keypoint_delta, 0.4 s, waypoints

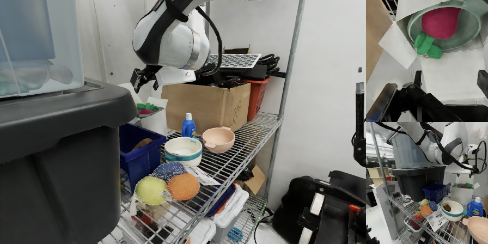R -139 139 688, -47 73 50, -74 -2 -67, 71. Camera 360, 0 37 93, 100 1 0

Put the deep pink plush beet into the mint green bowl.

R512502486498501498507505502
